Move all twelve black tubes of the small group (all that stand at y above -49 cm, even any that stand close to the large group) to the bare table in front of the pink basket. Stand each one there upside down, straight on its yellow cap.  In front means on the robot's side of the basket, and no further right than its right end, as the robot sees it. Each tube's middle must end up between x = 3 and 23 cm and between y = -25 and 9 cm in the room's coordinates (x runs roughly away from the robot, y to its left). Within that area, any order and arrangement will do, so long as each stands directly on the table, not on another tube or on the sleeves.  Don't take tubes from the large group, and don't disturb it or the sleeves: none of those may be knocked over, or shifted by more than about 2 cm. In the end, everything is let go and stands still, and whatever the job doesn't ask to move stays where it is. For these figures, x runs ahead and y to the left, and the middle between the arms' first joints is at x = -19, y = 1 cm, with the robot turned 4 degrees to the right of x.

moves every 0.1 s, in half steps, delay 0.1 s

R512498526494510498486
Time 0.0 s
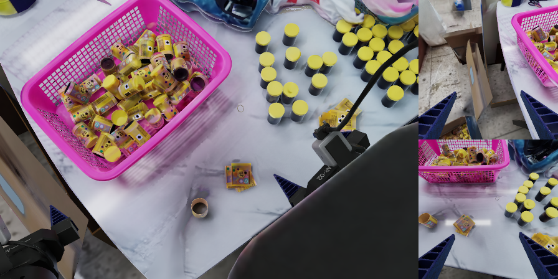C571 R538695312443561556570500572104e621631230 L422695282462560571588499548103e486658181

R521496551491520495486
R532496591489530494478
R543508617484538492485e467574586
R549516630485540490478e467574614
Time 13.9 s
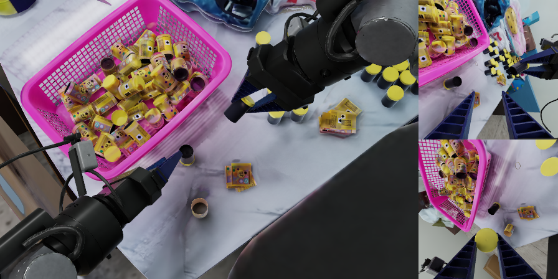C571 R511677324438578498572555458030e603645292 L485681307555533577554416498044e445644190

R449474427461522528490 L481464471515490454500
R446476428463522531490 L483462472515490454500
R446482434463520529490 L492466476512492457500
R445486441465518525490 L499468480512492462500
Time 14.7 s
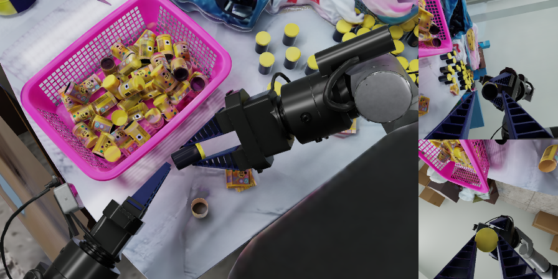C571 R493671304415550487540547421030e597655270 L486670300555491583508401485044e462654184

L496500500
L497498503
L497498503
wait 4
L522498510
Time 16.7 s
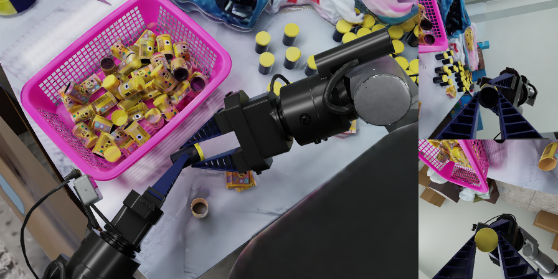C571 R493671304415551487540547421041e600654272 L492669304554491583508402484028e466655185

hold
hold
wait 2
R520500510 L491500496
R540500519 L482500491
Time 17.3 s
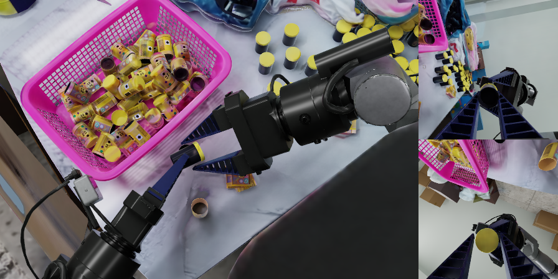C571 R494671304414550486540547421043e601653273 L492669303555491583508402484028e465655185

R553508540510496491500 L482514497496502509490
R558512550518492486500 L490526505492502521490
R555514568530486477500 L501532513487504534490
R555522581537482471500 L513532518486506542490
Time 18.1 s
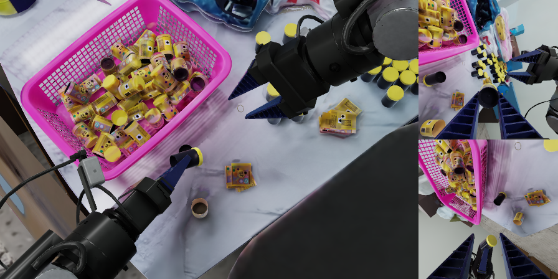C571 R515679331438579498570554454043e607641295 L492683307553534578553415501028e449647190

R531532587537480469500 L518532515487510544490
R529534588537482469500 L518532515487508544490
R527538587537482469505 L518532513487508544490e520514548
R525538586537480469505 L517534513486508544490
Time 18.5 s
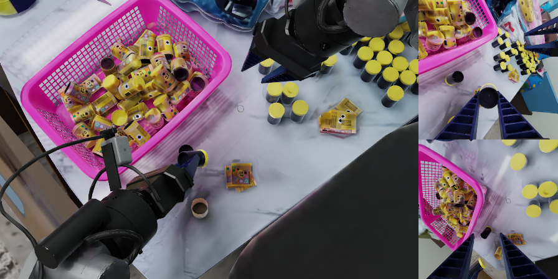C571 R521686350457589514587545480044e603636305 L495692309542558570578438505028e444644200

R526540585537480469500 L510534512486508544490
R524542584538480467500 L511536511486508544490
R521548581536480467500 L510538508484508543490
R520552578535480469500 L508540507484508543490
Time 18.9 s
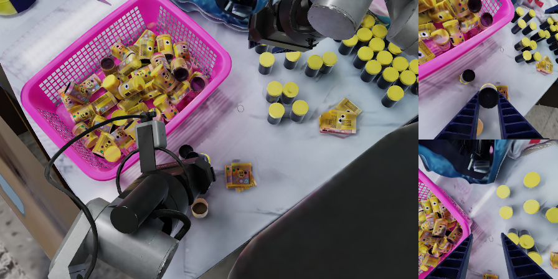C571 R527695368474590535597526504047e598633310 L496700311523577560594467506028e451646212

R518556567534482472500 L503538508486506542490
R513560556531484473500 L505538504488506538490
R507550533524488477500 L502528501489504530490
R503538514517490483500 L500520500491504524490
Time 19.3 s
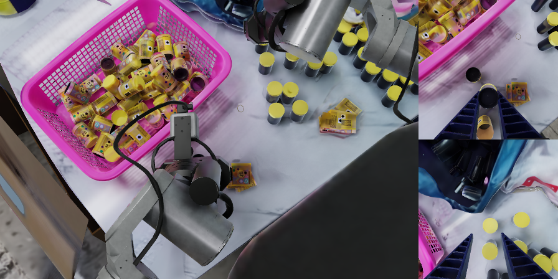C571 R530706380486584553598504518047e594635311 L497708311503586551600494504028e457645223

R500518504509494493500 L499508504496502511490
R500508500
hold
hold
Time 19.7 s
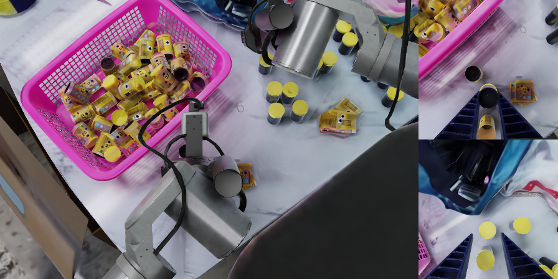C571 R529708380487582556598501521047e592636310 L497709311499587550600499504028e459645226

hold
hold
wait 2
R500518506 L500516500
R498538512 L500532500
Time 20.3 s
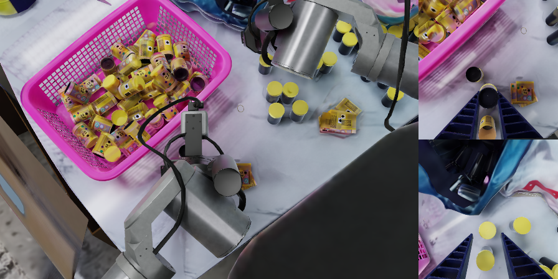C571 R529710381487582556598501521047e591637310 L496709312499586550600499504028e460645226

R501544509 L500540496
R501540509 L501536496
R502526507 L501524496
R502514505 L501514496
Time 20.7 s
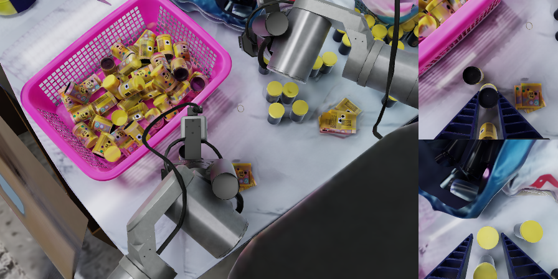C571 R529718382487582556598501521047e588639309 L496716312499587550600499504028e461646226

R500504504501500498472 L501506496499500502514e493492508
R500502500501500498472 L503504497499500502514e493492508
R500500500500500500483 L500500500502502501510
R501500498500500500488
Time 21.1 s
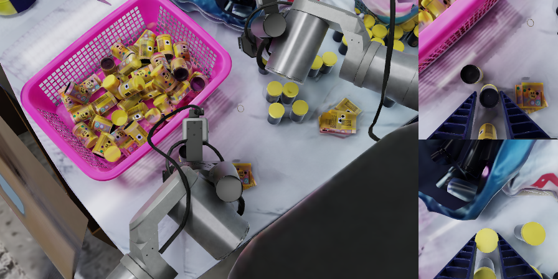C571 R529718383488582556598500521031e587639309 L496717312498586550600500504040e460645227

R501500498500500500489
R501500498500500500489
hold
R500478500 L502476501
R502454501 L500452500
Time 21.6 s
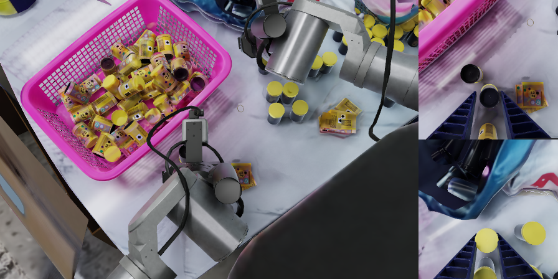C571 R529717382488582556598500521031e588638310 L496716311498587550600500503040e459645226

R497432503493504508490 L500446504504498489500
R496424500484508515490 L499454502508496479500
R490416486474514524490 L493456497513494466500
R484416468467518530490 L492454493516494457500
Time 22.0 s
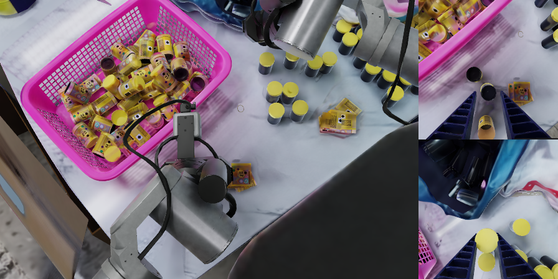C571 R529703380483587546598512514031e592634312 L497705311510583554599485505040e453644221

R477424442465518531490 L482454491516492457500
R473434419465520531490 L485452490517492455500
R468444404465518531490e520518476 L482454487517494455500
R466450404465518531490e516526470 L478458485516494457500
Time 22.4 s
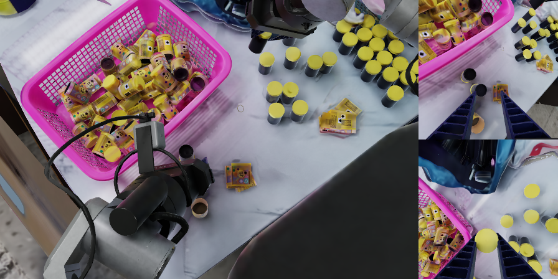C571 R524689364468591525593535493031e597632312 L494696309534569564588452505040e444642206

R463456400464520533490 L475458486516492457506
R465460401465518531490 L474460484514492456506
R464466398463518531490 L468464482514490456505
R459466399465518531490 L470468482513492460500
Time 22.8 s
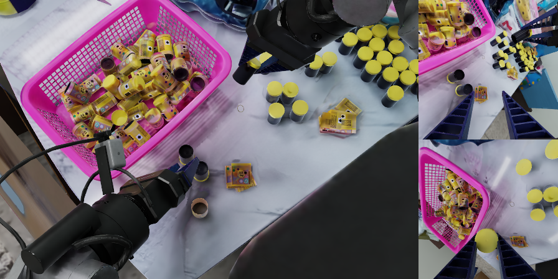C571 R516681343449586506580550468030e600638304 L491685306550546573567426501046e439639194

R477480442480510518490 L479486488507494475500
R475482441480510518490 L476480491509492471500e535530464
R461474417469518527490 L475466486513492460500
R451474398462518533490 L468466483513490456500
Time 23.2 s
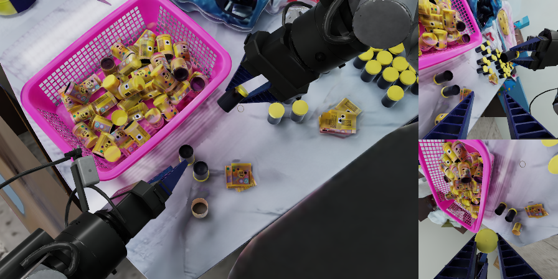C571 R509677326435576495567554449030e601645293 L488679302557526578547412495047e443642186

R450474402464520533490 L468464482514490456500
R447480409465518530490 L478466485514490458500
R444484417467516526490 L487468489511492459500
R453490444474512522490 L501480498509494469500
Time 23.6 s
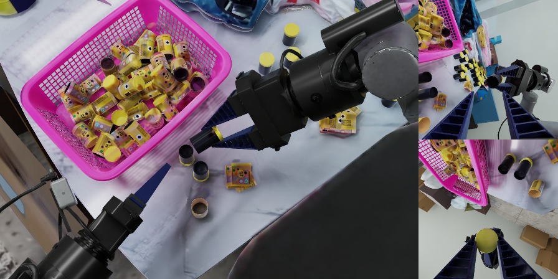C571 R497672308419558488547550427030e600652278 L484671299557499582517402487047e454650182

R463494467481510516490 L506496507506494479500
R482498487489506507490 L505502504502498488500
R496502494e504498500 L497504501
L494502500
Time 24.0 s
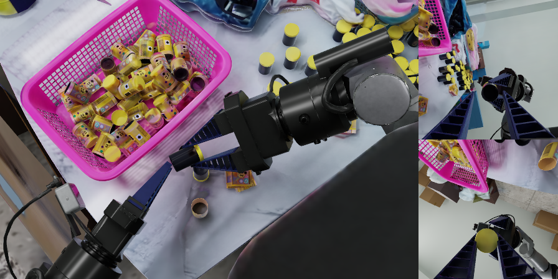C571 R493672304415551487540547421030e598655270 L486670300555491583508401485047e459652183

L496500500
hold
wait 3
L522498510
L545494521
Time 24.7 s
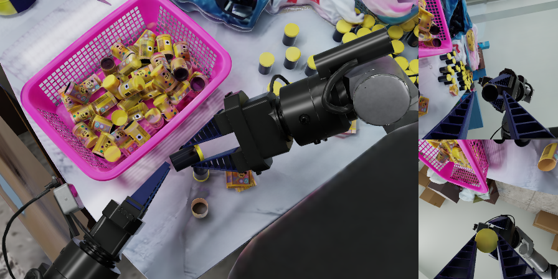C571 R493672303415551487540547421030e598654271 L486670301554492584509402485047e460653184

L547492518
L528496511
Re514494509 L513500505500498500471
Re514494509 L508498501502500501471
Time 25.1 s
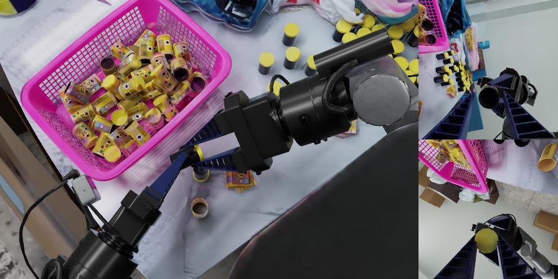C571 R493671304415551487540547421030e599654271 L492669304554491584508402485036e462654185

L504500500500500500483
L504500500501500498491
L504500500501500498491
L503498499500502500491
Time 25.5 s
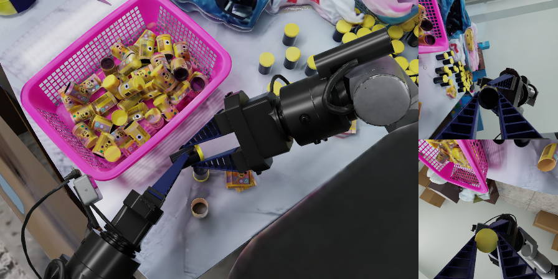C571 R493672304415551487540547421030e600654272 L492670304554491584508402484028e462654185

R498498499501500503514
R498498499501500503513
R500500500500500500509
hold
